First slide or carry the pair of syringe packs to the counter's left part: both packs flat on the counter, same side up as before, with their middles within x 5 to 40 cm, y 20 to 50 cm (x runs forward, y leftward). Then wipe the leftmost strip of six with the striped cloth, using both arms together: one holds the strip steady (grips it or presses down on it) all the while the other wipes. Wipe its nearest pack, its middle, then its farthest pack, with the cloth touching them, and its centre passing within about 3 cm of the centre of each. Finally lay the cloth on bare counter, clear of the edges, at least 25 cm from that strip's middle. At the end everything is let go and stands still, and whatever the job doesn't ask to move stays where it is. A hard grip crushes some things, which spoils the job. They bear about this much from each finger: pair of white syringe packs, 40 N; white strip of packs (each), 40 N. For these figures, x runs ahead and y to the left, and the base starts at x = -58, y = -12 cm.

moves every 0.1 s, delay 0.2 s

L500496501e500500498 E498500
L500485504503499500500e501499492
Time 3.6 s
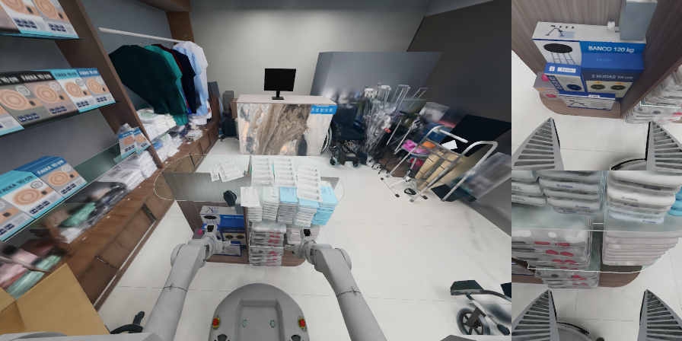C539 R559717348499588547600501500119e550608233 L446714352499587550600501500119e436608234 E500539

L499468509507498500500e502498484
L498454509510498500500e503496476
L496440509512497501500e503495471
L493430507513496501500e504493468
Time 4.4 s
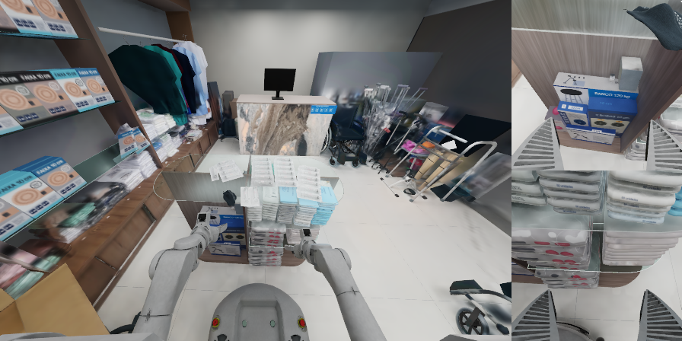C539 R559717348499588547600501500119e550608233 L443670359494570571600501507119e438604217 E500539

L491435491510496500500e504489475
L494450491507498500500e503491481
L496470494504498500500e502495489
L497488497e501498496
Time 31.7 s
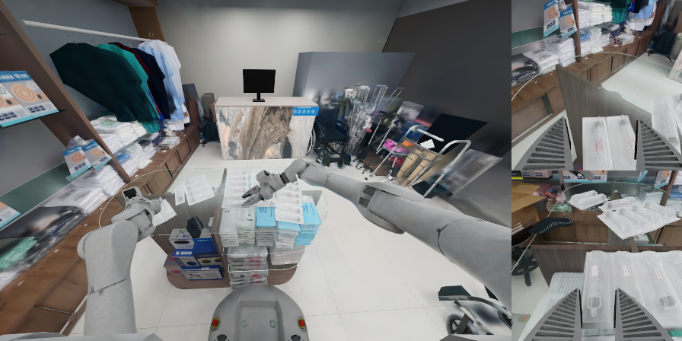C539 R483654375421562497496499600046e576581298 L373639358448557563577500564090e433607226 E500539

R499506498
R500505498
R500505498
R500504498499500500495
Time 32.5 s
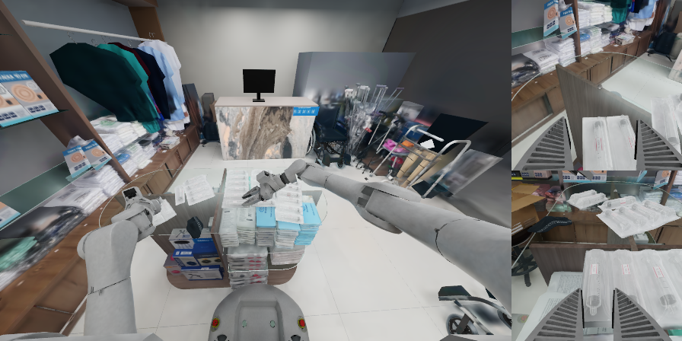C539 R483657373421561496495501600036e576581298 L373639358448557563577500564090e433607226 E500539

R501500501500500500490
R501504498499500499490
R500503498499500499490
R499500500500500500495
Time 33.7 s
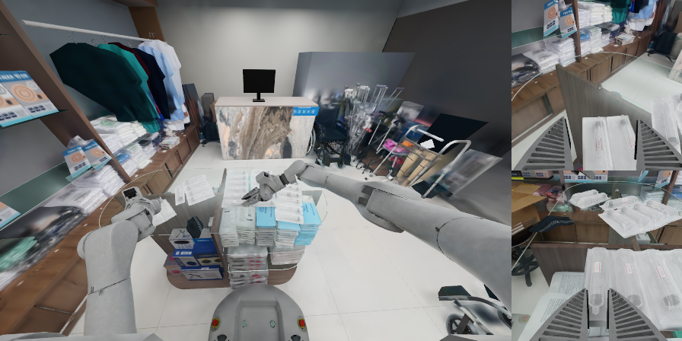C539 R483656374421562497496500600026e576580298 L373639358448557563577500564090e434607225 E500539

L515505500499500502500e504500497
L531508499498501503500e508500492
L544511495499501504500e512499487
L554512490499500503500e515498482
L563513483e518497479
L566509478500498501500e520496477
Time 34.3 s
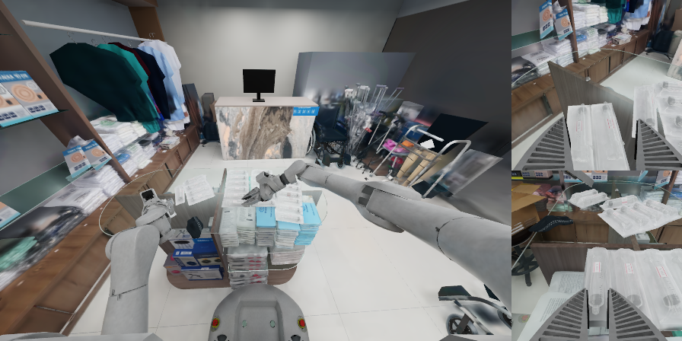C539 R483656374421562497496500600026e576580298 L391643357446556563578504562090e438607221 E500539

L566506472501498499500e521494475
L560504469501497497500e520493475
L551502469500497497500e517493479
L538501474500497497500e513494483
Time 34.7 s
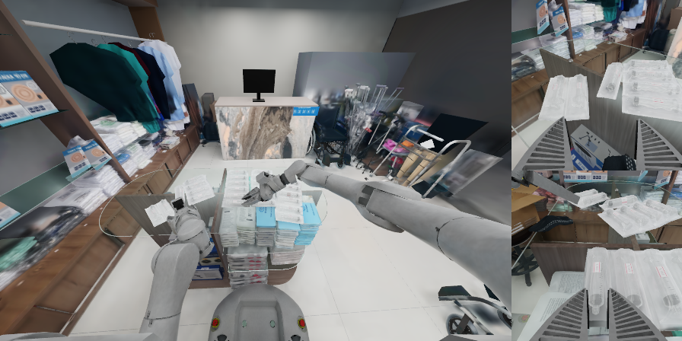C539 R483656374421562497496500600026e576580298 L419645348446556563577503564090e445605213 E500539

L521500482500498498500e508495489
L508500492e504498495
L502500498
hold
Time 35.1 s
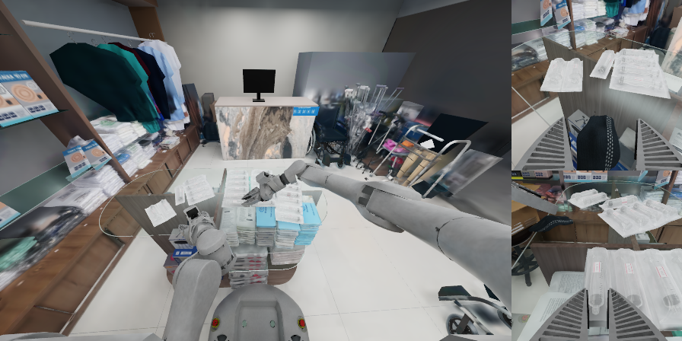C539 R483656374421562497496500600026e576580298 L429645340446558561575500566090e450603208 E500539

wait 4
L497502504500500500495
L494504509500500500495
L492505513500500500489e515502507
L494505515500501500489e520501507
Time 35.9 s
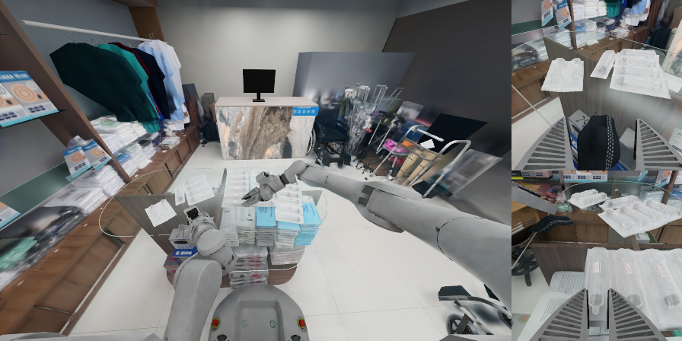C539 R483656374421562497496500600026e576580298 L428645342445557561575501567085e451603209 E500539

L496506512500500499489
L495505512500500499489
L493504513500501499489
L494505514500501499489
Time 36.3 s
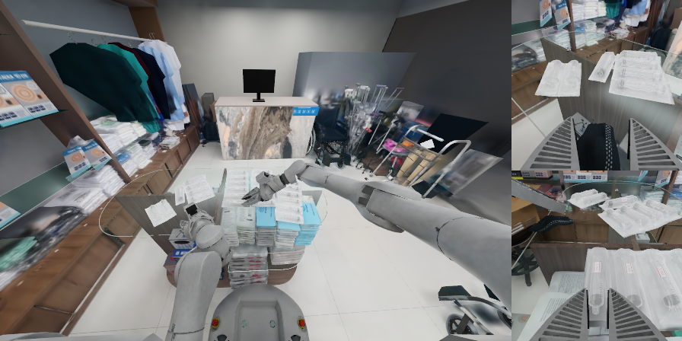C539 R483656374421562497496500600026e576580298 L425646346445557561575500566065e455604212 E500539

L494505514500501500489e505503511
L495505513500501500489e506503511
L497509507500500500491
L499513503500500500495
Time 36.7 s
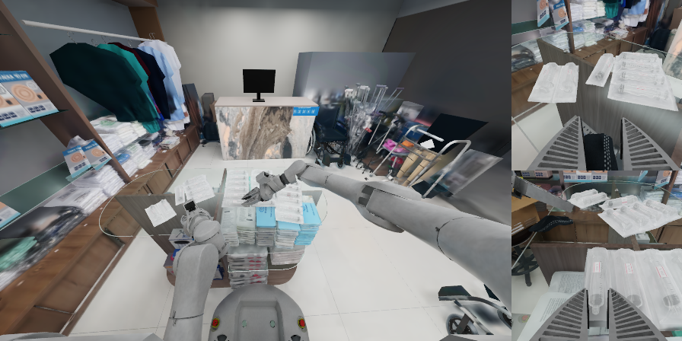C539 R483656374421562497496500600026e576580298 L423648351446557562575500566046e455605215 E500539

L499515502
L498516501
L499515501
L499513500
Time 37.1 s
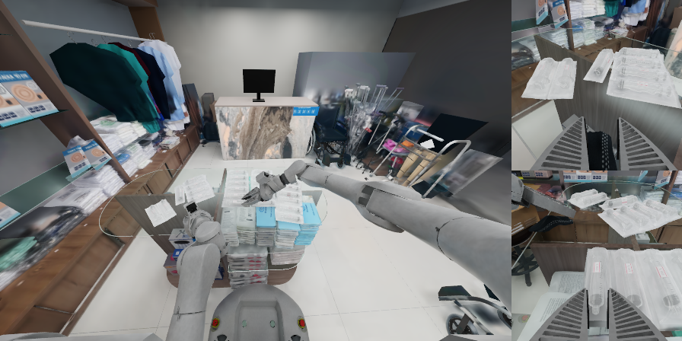C539 R483656374421562497496500600026e576580298 L423653352446557562575500566041e455605216 E500539

L499510500
L498506500
L498503500
L499503500499500500495
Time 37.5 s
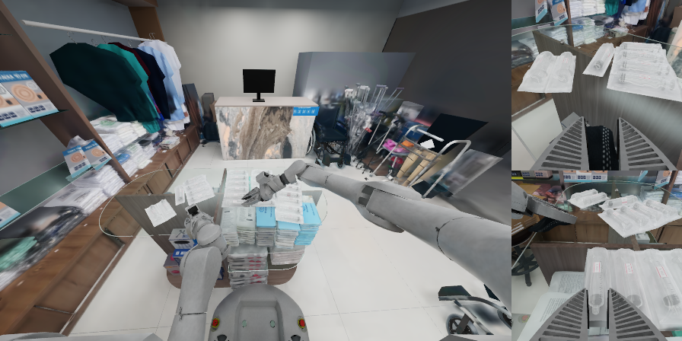C539 R483656374421562497496500600026e576580298 L423656352446557562575500566041e455606215 E500539

L499503500499500500495
L499503500499500500489
L499503500500500500489
L500503499500500500489
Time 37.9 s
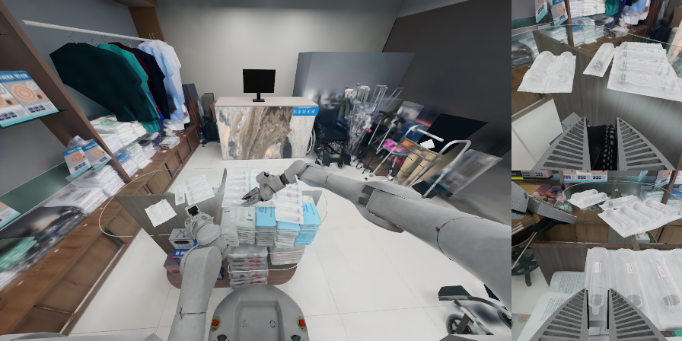C539 R483656374421562497496500600026e576580298 L423656352446557562575500566032e455606216 E500539

L499503498499500500489
L499503498499500500489
L499502498499500500489
L499502499499500500495
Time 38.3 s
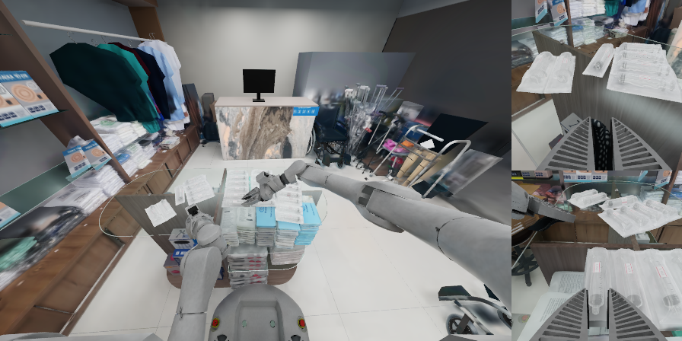C539 R483656374421562497496500600026e576580298 L423656353446557562575499566023e455606216 E500539

L499502499499500500495
L499496499499500500495
L499490499499500500505
L499486499
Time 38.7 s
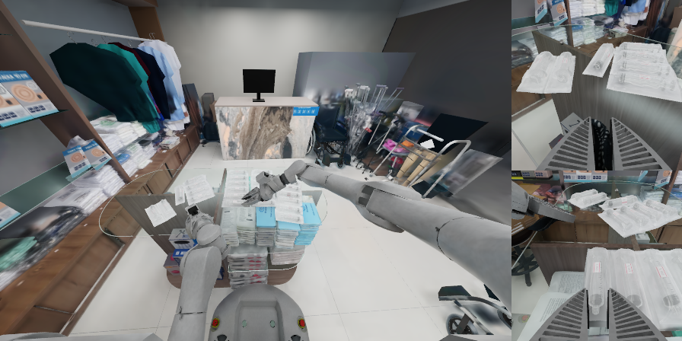C539 R483656374421562497496500600026e576580298 L423656352446557562576500566023e455606216 E500539

L500484501501500500505
L502484502
L502484501
L501484501
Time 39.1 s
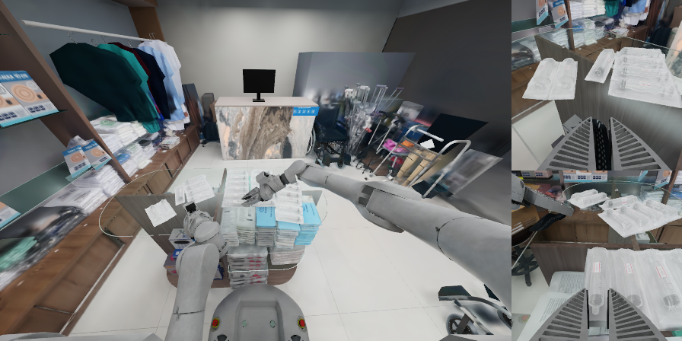C539 R483656374421562497496500600026e576580298 L422651352446557562575500566020e455606216 E500539

L501483501
L501487502
L501487502
L501485502
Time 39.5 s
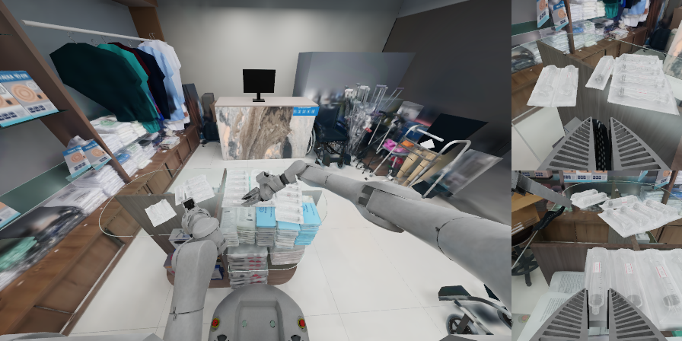C539 R483656374421562497496500600026e576580298 L422646352446557562575500566020e456606216 E500539

L502483502
L502483502
L501483502
L501482502
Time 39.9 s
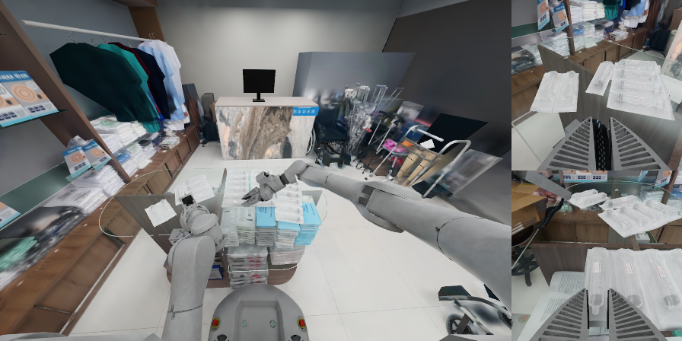C539 R483656374421562497496500600026e576580298 L422640352446557562575501566020e457606218 E500539

L501482502e512500507
L501483502e513500507
L503488502
L502493502
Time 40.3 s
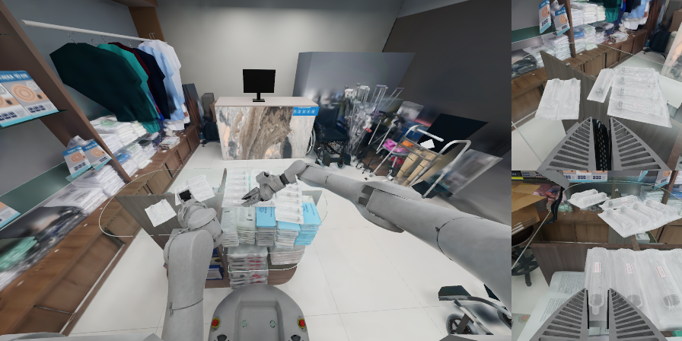C539 R483656374421562497496500600026e576580298 L422634352446557561575501566020e460606219 E500539

L501497502
L501497502
L501497502
L501498501
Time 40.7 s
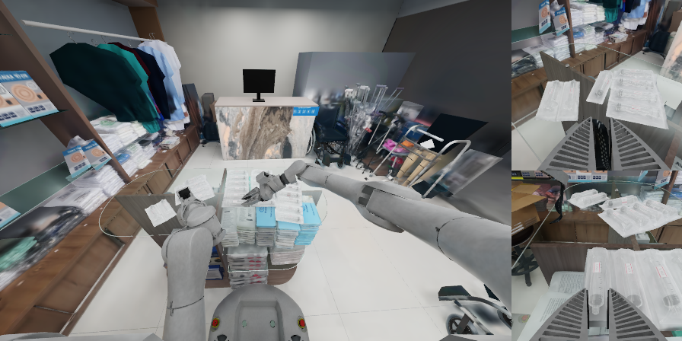C539 R483656374421562497496500600026e576580298 L422633352446557562575500566020e461606220 E500539

hold
hold
hold
hold
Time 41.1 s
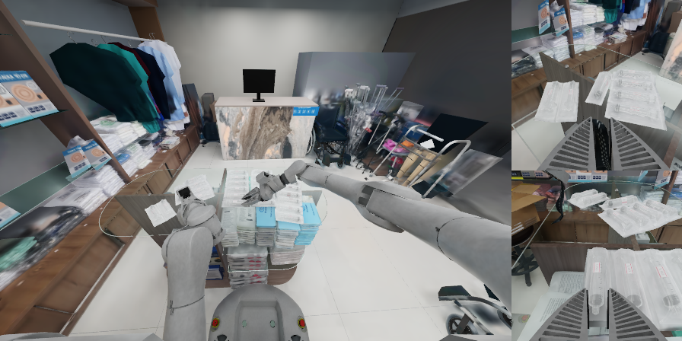C539 R483656374421562497496500600026e576580298 L423632352446557562575500566020e459606220 E500539

hold
L508498508501504500500e495501501
L532492526504516502500e479503498
L565486540507529503500e459504496
L590490536508538504500e445502494
L600498520506540504500e441497494
L591507501502535504500e448495497
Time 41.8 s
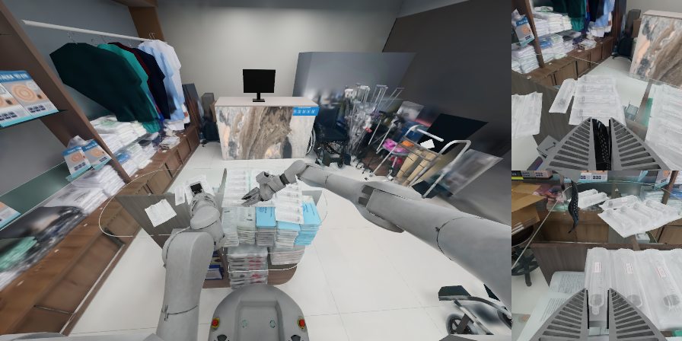C539 R483656374421562497496500600026e576580298 L447627365471549582594497535020e449607220 E500539

L560509493500523503500e465495500
L523506495500510501500e484497499
L505502498
hold
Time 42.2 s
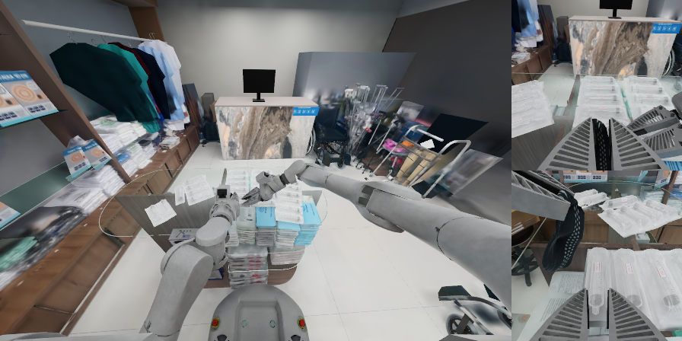C539 R483656374421562497496500600026e576580298 L473630365499547588600500501020e434605219 E500539

hold
hold
hold
hold
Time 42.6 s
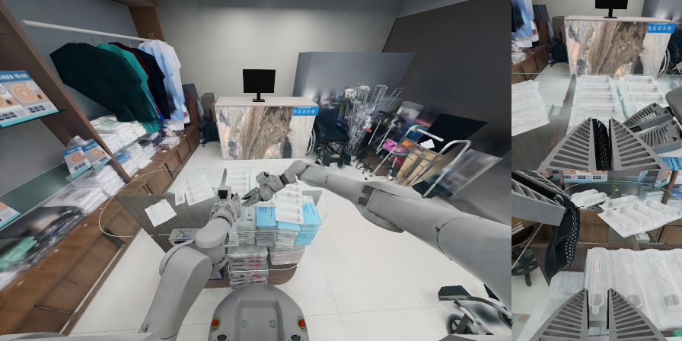C539 R483656374421562497496500600026e576580298 L473630365500547588600500500020e433605218 E500539

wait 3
L500505505
L500509509
L500512511
L501512511
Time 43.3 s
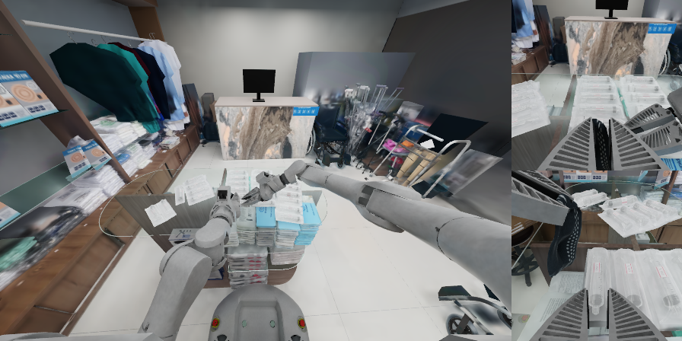C539 R483656374421562497496500600026e576580298 L473631366500547588600500500020e433605219 E500539

L501512511
L500512511
L500511511
L501511511
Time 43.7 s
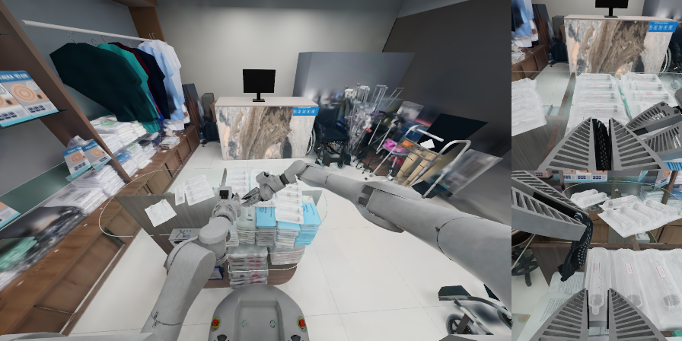C539 R483656374421562497496500600026e576580298 L473636370500547588600500500020e433606222 E500539

L500508508
L500508508
L501510509
L501512511
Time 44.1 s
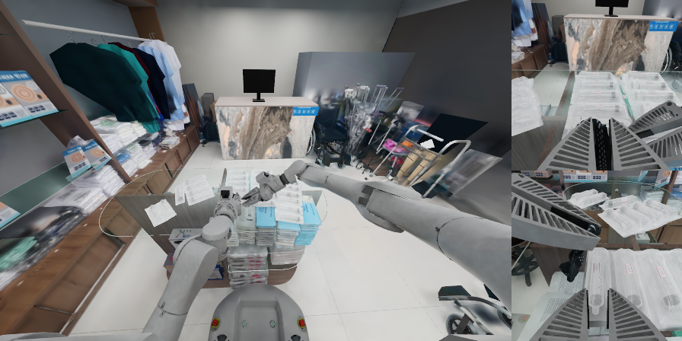C539 R483656374421562497496500600026e576580298 L473639373500547588600500500020e433607225 E500539

L500512512
L500512512
L500512511
L500511511
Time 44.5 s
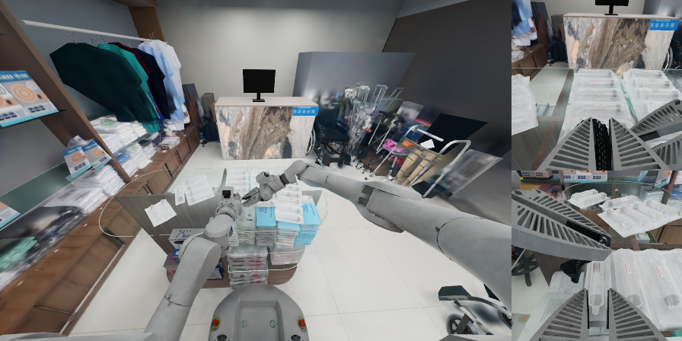C539 R483656374421562497496500600026e576580298 L473643377500547588600500500020e434607228 E500539

L500511511
L501507508
L500503509
L500502513
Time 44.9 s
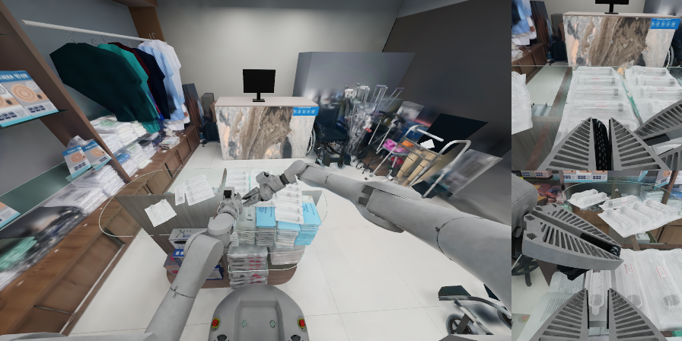C539 R483656374421562497496500600026e576580298 L473647381500547588600500500020e434608231 E500539

L500501516
L501501516
L501502516
L500502516
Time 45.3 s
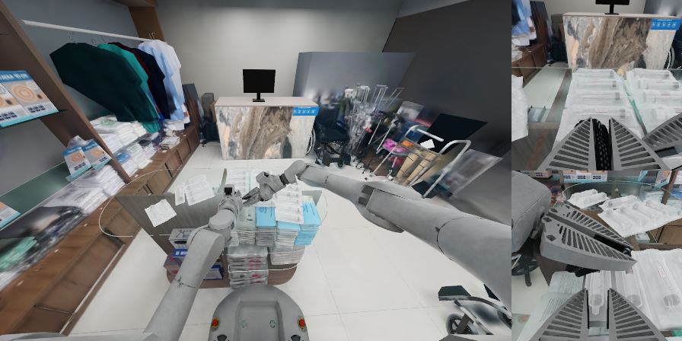C539 R483656374421562497496499600026e576580298 L473647386500546589600500500020e434608235 E500539

L500502516
L501502514
L501503514
L500503514
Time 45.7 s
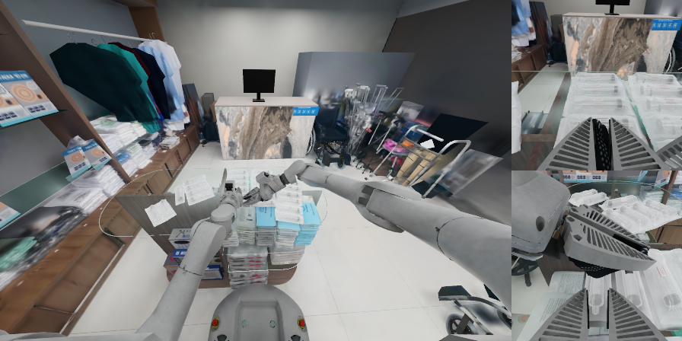C539 R483656374421562497496499600026e576580298 L473647392500546589600500500020e435608241 E500539

L500502515
L500502516
L500502516
L500502516
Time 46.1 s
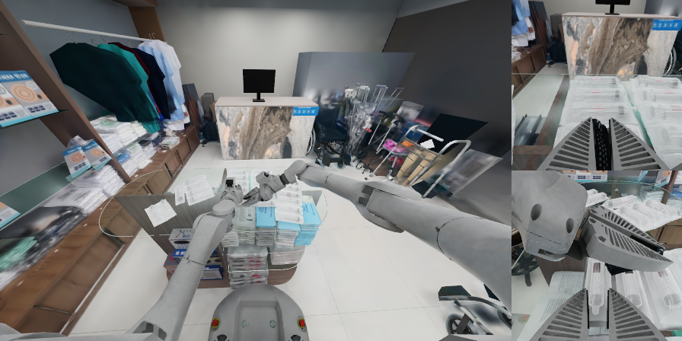C539 R483656374421562497496500600026e576580298 L472647398500547589600500500020e436608246 E500539

L501502516
L501501515
L501501515
L500500515
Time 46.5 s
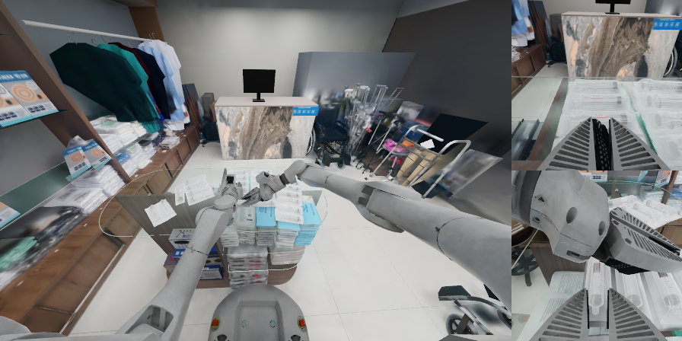C539 R483656374421562497496500600026e576580298 L472648404500547588600500500020e437607252 E500539

L500500516
L501500516
L501500516
L500500517
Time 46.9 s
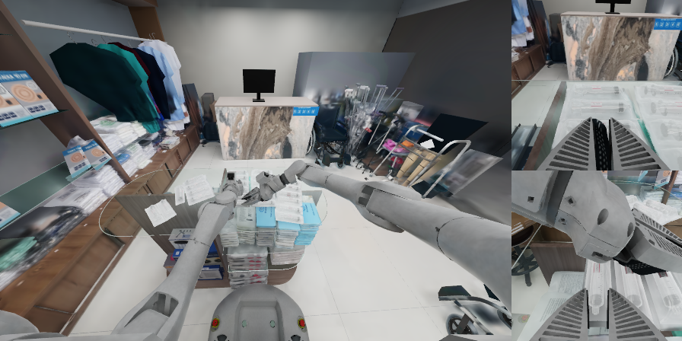C539 R483656374421562497496500600026e576580298 L472648409500547588600500500019e437606257 E500539

L500501517
L501501515
L501500515
L500500515
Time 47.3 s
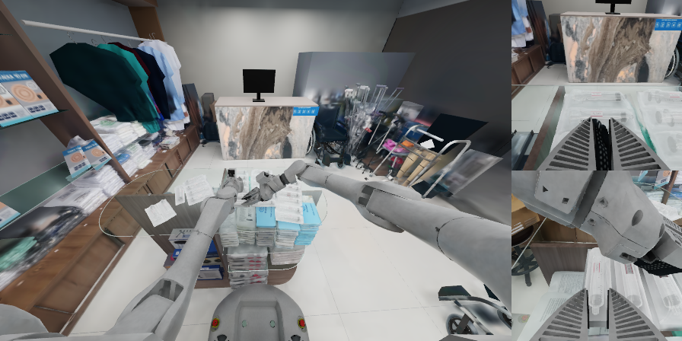C539 R483656374421562497496500600026e576580298 L472648415500547588600500500019e438605263 E500539

L500500516
L501500516
L501500516
L500499516
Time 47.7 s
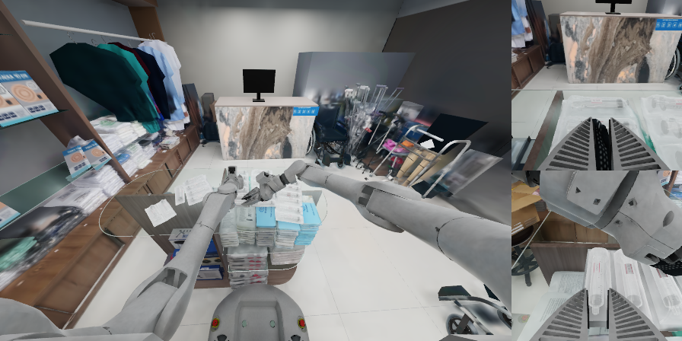C539 R483656374421562497496500600026e576580298 L472648421500547588600500500019e438603268 E500539

L500499517
R500501498 L499499516
R500502497 L497500516
R500503495 L497501516
